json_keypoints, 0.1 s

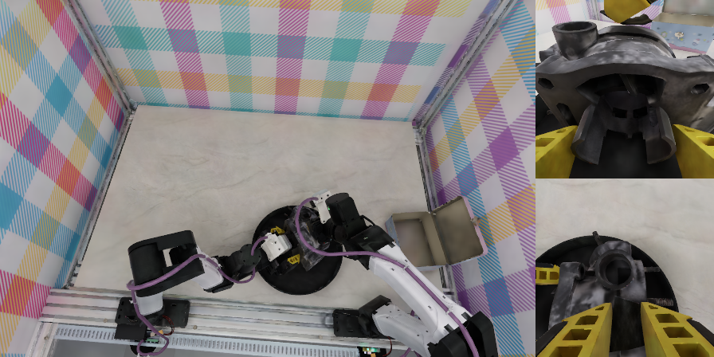R 252 -143 140, 50 35 -79, 51 -86 -6, 22. L 201 -70 67, 53 -79 -32, -83 -55 -2, 75. Camera -90 -10 1000, 48 1 -88, 5 -100 1
{"right": {"points": [191.9, -184.9, 235.1, 240.8, -125.0, 140.9, 262.3, -161.1, 138.5]}, "left": {"points": [137.3, 24.2, 105.8, 160.9, -96.3, 65.8, 240.1, -44.0, 68.0]}}

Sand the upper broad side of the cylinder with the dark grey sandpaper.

{"right": {"points": [191.3, -193.5, 228.4, 239.5, -133.5, 134.5, 259.9, -164.2, 132.6]}, "left": {"points": [137.1, 24.4, 105.7, 162.8, -94.7, 65.9, 238.0, -45.1, 67.9]}}
